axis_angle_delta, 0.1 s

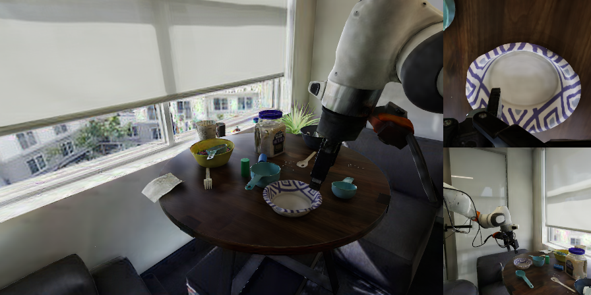R 478 162 119, 22 -4 -98, -22 97 -9, 88. Camera 296 615 389, 69 -62 -38, -69 -72 -7

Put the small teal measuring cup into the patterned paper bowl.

position: -0.1 -0.6 -0.1; rotation: 0.09 0.12 0.99 3.7
